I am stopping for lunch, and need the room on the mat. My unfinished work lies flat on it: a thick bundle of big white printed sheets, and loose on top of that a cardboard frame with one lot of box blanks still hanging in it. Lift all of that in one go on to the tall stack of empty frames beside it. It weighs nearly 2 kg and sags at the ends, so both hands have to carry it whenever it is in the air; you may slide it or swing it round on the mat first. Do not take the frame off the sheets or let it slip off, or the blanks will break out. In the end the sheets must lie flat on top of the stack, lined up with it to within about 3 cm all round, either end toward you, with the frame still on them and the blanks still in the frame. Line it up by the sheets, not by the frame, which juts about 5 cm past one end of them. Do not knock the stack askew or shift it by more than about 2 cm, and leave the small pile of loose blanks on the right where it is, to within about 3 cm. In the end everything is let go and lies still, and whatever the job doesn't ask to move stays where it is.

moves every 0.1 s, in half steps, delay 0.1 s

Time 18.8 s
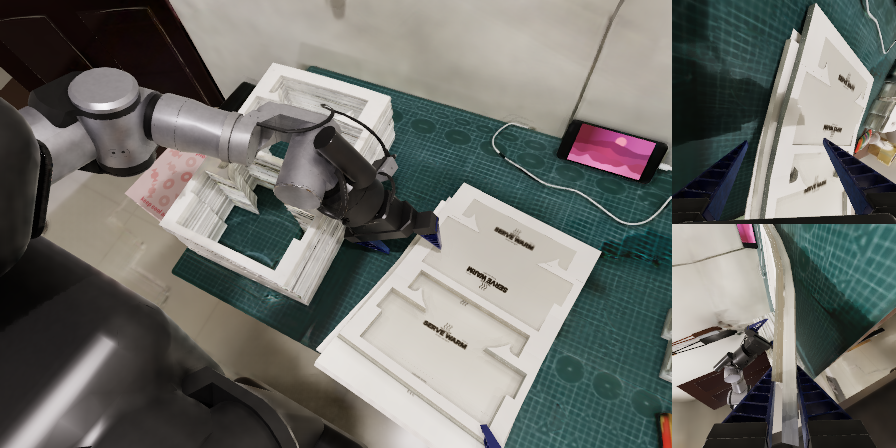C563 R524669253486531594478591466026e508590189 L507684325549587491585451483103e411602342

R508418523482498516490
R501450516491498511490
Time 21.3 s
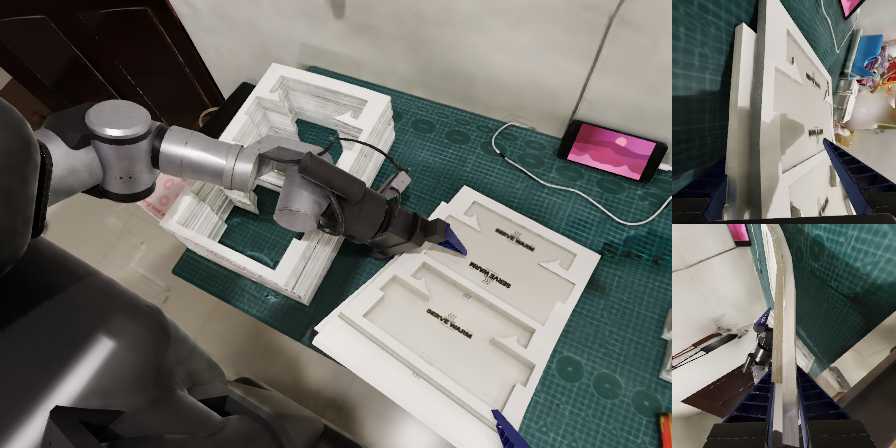C563 R526656256483537591469586459025e513573192 L519685319574565482564424489095e406613340

R500494500514508506490e474538472 L503452527473492492468
R501494499514508506490 L504448519472496490479
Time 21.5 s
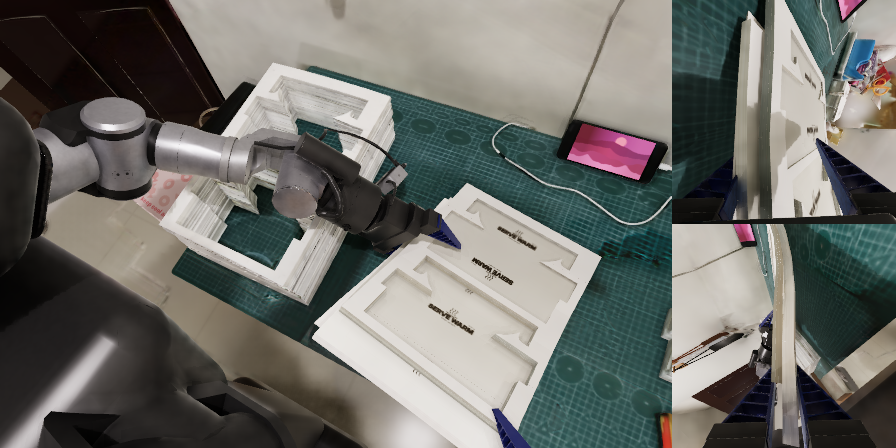C563 R526655256484531594466588465026e511577189 L519680322576561478562422497075e404614341

R501494499512508508490 L505446517471496489470
R500498497512506508490 L505446517471494489479
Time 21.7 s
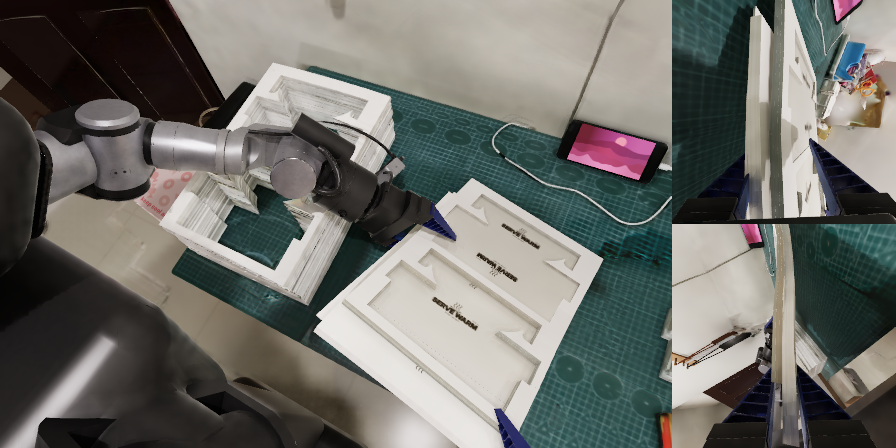C563 R526654257487525596463588471025e509580188 L519675324578556473560420506057e402616341

R499494496511504503490 L505446514478494485468
R496490496508504500490 L504446513485492478477
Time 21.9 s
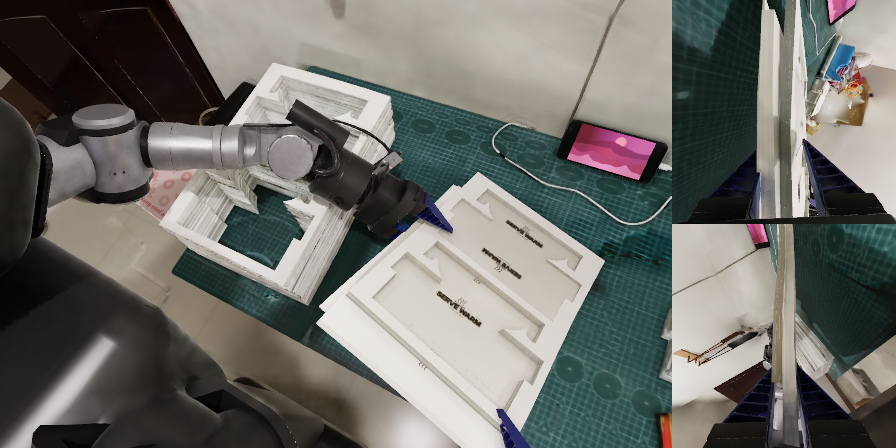C563 R526652257488520597461589477025e508582187 L519671325581550470556418514038e399618341

R496482496506502497490 L504444507491492470469
R496478493503500492490 L504444504499490466477
